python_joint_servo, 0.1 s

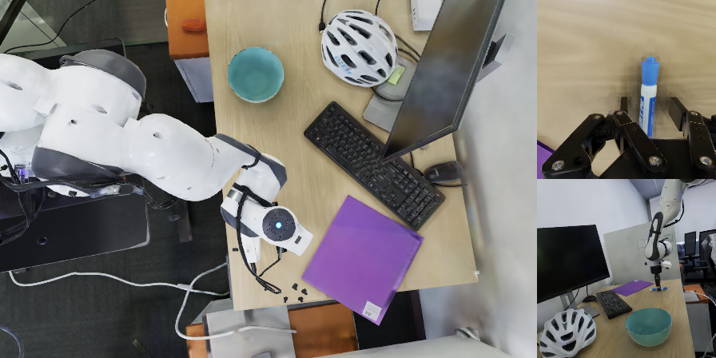R joints -24 59 -8 -98 16 157 -43, 529 -330 14, -1 0 -100, 1 100 0, 52. Camera 501 -348 1136, 3 15 -99, 98 -20 0
arm.servo_j([-0.415, 1.037, -0.132, -1.719, 0.287, 2.748, -0.753])
arm.gripper.move(0.052)

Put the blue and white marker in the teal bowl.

arm.servo_j([-0.421, 1.043, -0.127, -1.708, 0.288, 2.745, -0.756])
arm.gripper.move(0.053)
